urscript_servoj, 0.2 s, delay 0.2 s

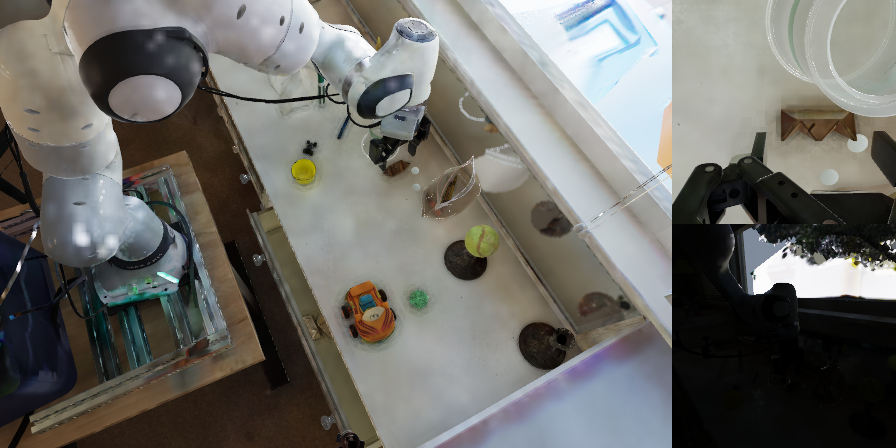R joints -13 20 11 -119 -14 138 94, 588 -39 48, -1 -9 -100, 100 9 -1, 79. Camera 236 -462 877, 17 37 -91, 91 -42 0
servoj([-0.2260, 0.3520, 0.1909, -2.0707, -0.2456, 2.4002, 1.6346])
rq_move(28)

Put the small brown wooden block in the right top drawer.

servoj([-0.2129, 0.4345, 0.1650, -2.0671, -0.2802, 2.4918, 1.6549])
rq_move(29)
